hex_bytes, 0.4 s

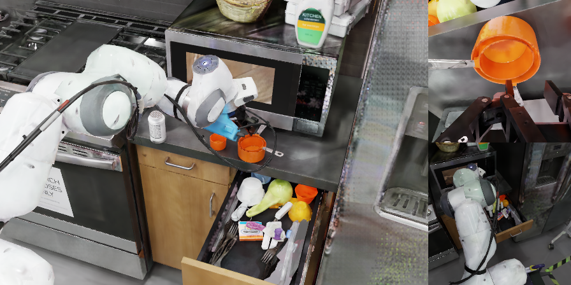R 97 895 1120, 34 88 33, -78 7 62, 42. Camera 981, 0 65 76, 100 0 0

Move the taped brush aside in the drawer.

9EA5ED72B8B095BB85873
